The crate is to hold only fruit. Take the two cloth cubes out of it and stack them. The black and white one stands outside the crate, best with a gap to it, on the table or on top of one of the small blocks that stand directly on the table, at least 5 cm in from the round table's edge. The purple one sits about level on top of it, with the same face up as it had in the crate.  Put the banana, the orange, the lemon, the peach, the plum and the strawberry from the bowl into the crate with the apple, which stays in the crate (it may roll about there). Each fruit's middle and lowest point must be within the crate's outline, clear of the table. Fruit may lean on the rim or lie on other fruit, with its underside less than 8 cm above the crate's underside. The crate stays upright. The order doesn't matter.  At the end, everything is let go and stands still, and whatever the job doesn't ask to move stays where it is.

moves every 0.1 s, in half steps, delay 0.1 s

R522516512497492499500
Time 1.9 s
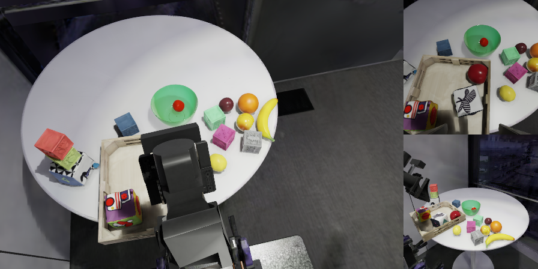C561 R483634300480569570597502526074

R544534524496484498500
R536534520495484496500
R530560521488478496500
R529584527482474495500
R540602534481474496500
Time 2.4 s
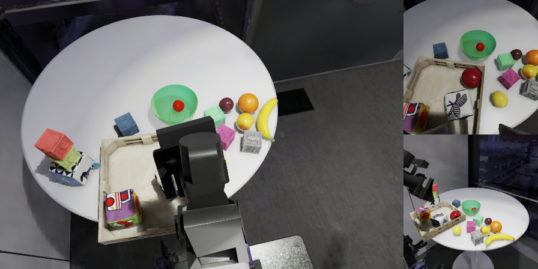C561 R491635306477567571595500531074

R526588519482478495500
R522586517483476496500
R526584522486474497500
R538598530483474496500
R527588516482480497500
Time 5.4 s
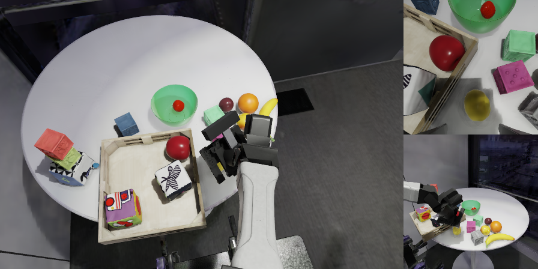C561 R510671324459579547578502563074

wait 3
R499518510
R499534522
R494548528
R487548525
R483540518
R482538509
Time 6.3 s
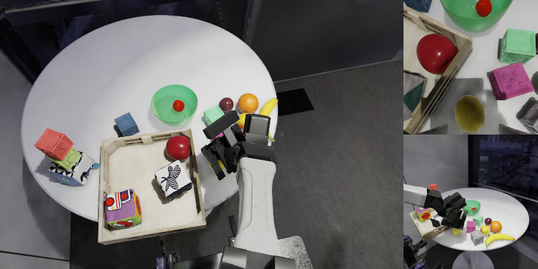C561 R511678329460578548577501563074

R478536502
R480538498
R482538495496502500500
R485536491493502500500
R484538486491504501500
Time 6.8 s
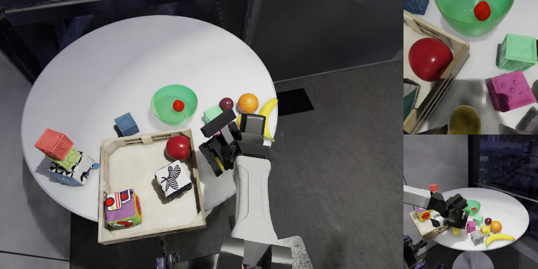C561 R509680332459576550577500564074

R483540487491502501500
R484540489493502500500
R484538486490502499500
R486534485490502499500
R488528484492504498500
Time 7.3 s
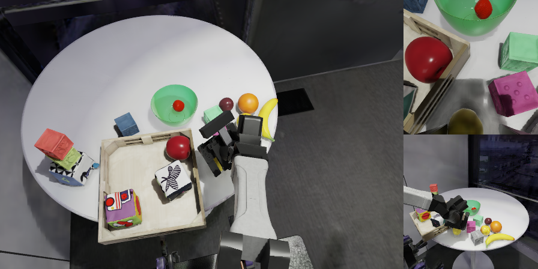C561 R508683333459577549577500564074

R490524485493504500500
R490522485493504500500
R490522485493502500500
R491518486494502499500
R496510493
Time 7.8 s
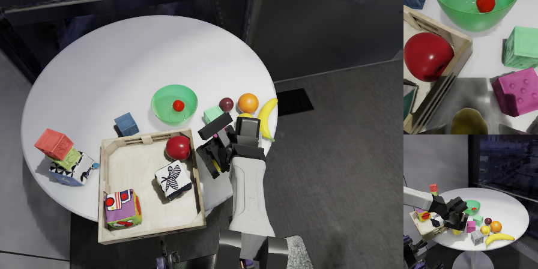C561 R507686331459578548578502563074

R498504497
hold
hold
hold
hold
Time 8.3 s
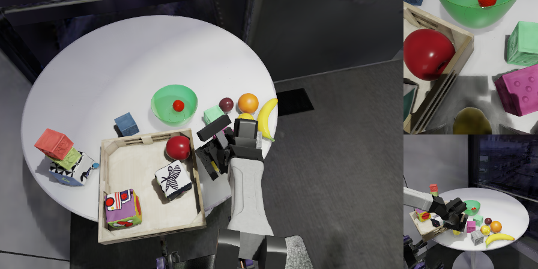C561 R507686331460579547578502562074

R500498500500500500494
R500498500500500500494
R500498500500500500488
R500498500500500500488
R500498500500500500488
R500498500500500500488
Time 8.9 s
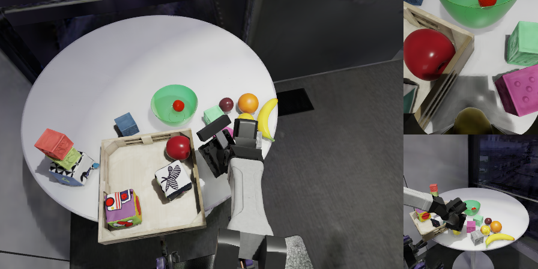C561 R507686331460579547578502562052

R500498500500500500488
R500498500500500500488
R500498500500500500488
R500498500500500500494
R500498500500500500488
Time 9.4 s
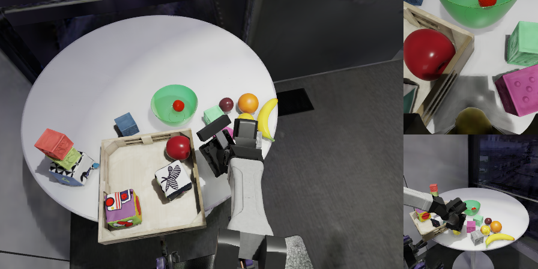C561 R507686331460579547578502562045

R500498500500500500494
R500498500500500500494
R500470500500500500494
R500442500500500500504
R500408507
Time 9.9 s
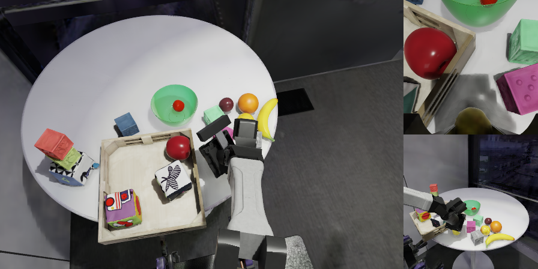C561 R506686328460581543578506562046

R502376522513500499500
R495348529518500498500
R486332526518502498500
R465330527518506498500
R448336526518508498500
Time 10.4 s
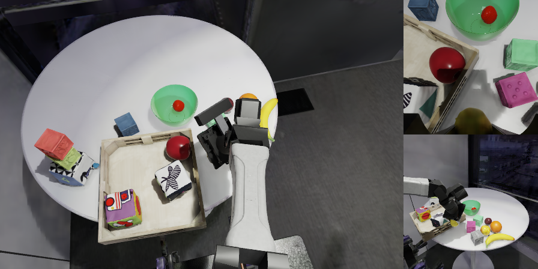C561 R504664330460581542578506562046

R433378521515510498500
R425420519512512500500
R422454511504514500500
R451468509503512501500
R454482513504512500500
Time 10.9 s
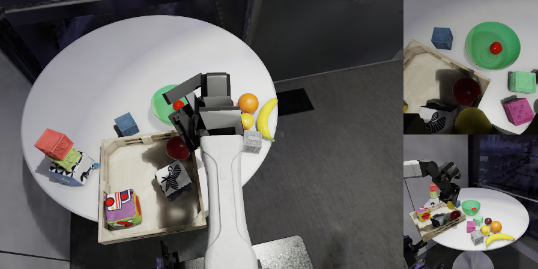C561 R487648333461579548579502561046

R447504514503512501500
R438518518503514501500
R448524507498510501500
R452540502494512499500
R450548508497512499500
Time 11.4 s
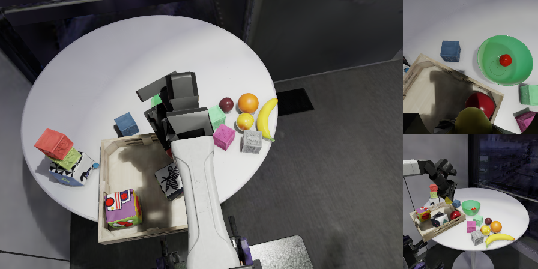C561 R474649334463578551582501558046

R444558509496514498500
R454550503494510499500
R457556506494510499500
R457566511494512499500
R450580510494512499500
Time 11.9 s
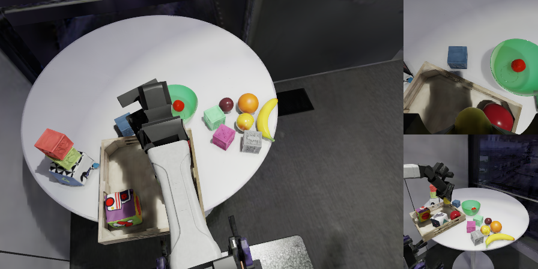C561 R463656336465576554584500554046

R459572502492510498500
R461572501492510498500
R460570508494510499500
R454576510494510499500
R466570503493508497500
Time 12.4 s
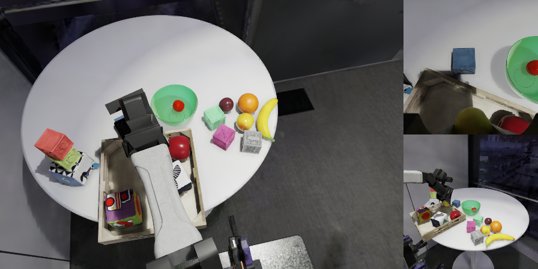C561 R452667337467577555586500551046

R474568500493506497500
R483560503496504498500
R486558504
R487558501494502499500
R490552499494502499500
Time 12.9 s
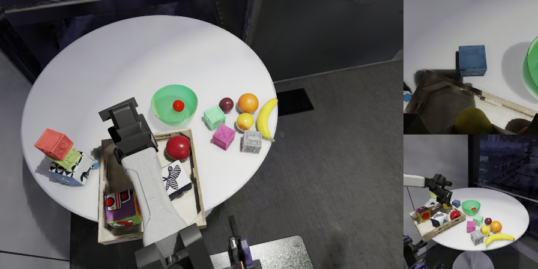C561 R447675338468577555587500549046

R494546499
R499544498
R502544499
R502544499495502496500
R502546499493502497500
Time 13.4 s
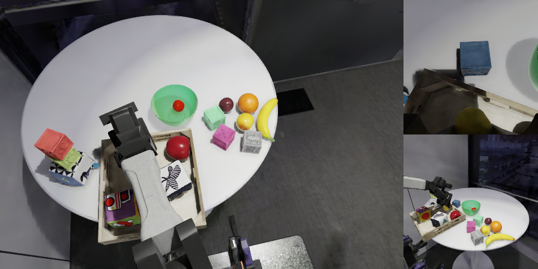C561 R446679338469577555587501549046

R502542499
R501536497
R501530497
R502526499
R502526499
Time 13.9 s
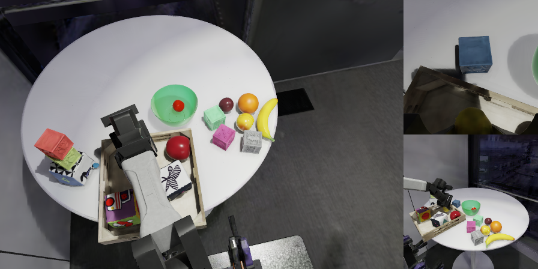C561 R446681337469578555588501548046

R502526499
R501524497
R502516499
R500504500
hold
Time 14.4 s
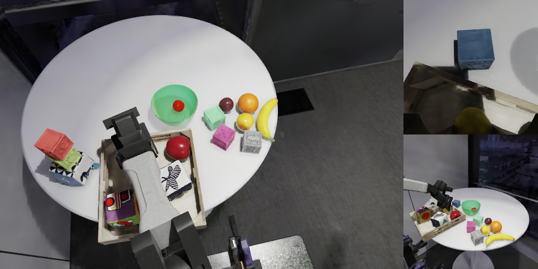C561 R447685337470579553588501548046

hold
hold
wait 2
R500498500503500501517
R500498500503500501517
R502496499500498500511
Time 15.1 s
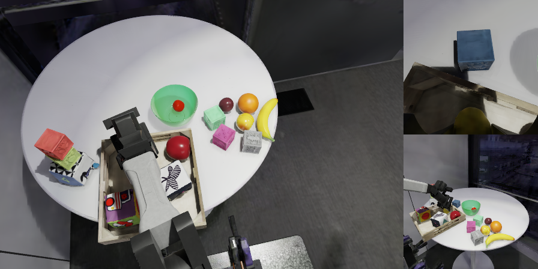C561 R447686337470579553588501548066

R498490501
R499488503
R499488503
R498488504
R503456493
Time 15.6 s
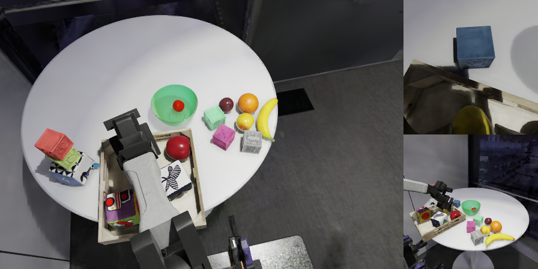C561 R447686337470580553588501548062

R508422486
R512376478514500508500
R514332481530500514500
R510358486527500513512
R524384463524498511512
